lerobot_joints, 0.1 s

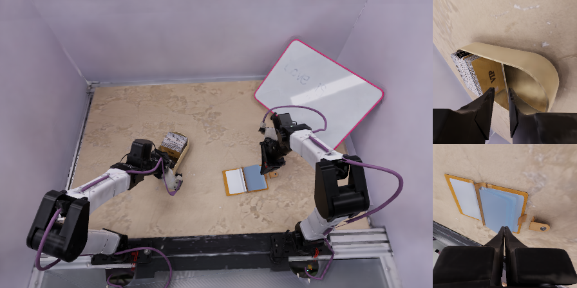R joints 9 96 59 -46 -22 2, 262 -201 50, 5 38 -92, 14 -92 -38, 0. L joints -20 83 36 -6 16 103, 331 171 50, 44 -46 -77, -63 45 -63, 24. Camera -86 -27 938, 47 0 -88, -4 -100 -2
{"right_j1.pos": 8.5, "right_j2.pos": 96.3, "right_j3.pos": 59.5, "right_j4.pos": -45.8, "right_j5.pos": -22.2, "right_j6.pos": 2.3, "right_grip.pos": 0, "left_j1.pos": -19.8, "left_j2.pos": 83.4, "left_j3.pos": 36.4, "left_j4.pos": -5.8, "left_j5.pos": 16.0, "left_j6.pos": 103.1, "left_grip.pos": 27}

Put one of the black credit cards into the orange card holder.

{"right_j1.pos": 8.5, "right_j2.pos": 96.3, "right_j3.pos": 59.5, "right_j4.pos": -45.8, "right_j5.pos": -22.2, "right_j6.pos": 2.3, "right_grip.pos": 0, "left_j1.pos": -18.8, "left_j2.pos": 85.1, "left_j3.pos": 39.4, "left_j4.pos": -9.8, "left_j5.pos": 21.5, "left_j6.pos": 97.1, "left_grip.pos": 17}
